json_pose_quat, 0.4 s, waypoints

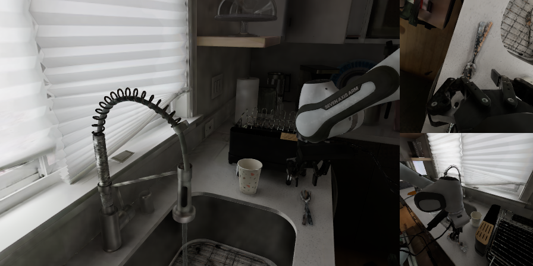R 340 -317 84, -4 -8 -100, 91 42 -7, 53. Camera 321 529 557, 41 -84 -36, -90 -44 0
{"arm": {"position": [0.340, -0.317, 0.084], "rotation": [0.007, 0.537, 0.843, -0.044], "gripper": 0.053}}

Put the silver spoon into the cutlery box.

{"arm": {"position": [0.334, -0.334, 0.074], "rotation": [0.005, 0.551, 0.833, -0.054], "gripper": 0.052}}
